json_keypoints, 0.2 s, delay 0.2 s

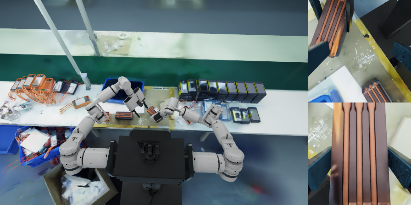R 449 -13 89, 36 29 -89, 63 -78 0, 67. L 439 92 161, -28 -41 -87, -83 55 1, 94. Camera -181 -25 1349, 51 2 -86, 4 -100 0
{"right": {"points": [405.2, -47.6, 195.6, 421.3, 20.5, 88.8, 475.8, -47.3, 89.2]}, "left": {"points": [472.7, 140.9, 265.6, 392.1, 123.3, 161.7, 486.8, 60.7, 160.8]}}

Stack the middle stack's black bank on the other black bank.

{"right": {"points": [389.5, 2.7, 216.3, 403.4, 65.7, 112.5, 442.3, 40.1, 112.6]}, "left": {"points": [472.7, 141.0, 265.6, 392.0, 123.4, 161.7, 486.9, 60.7, 160.8]}}
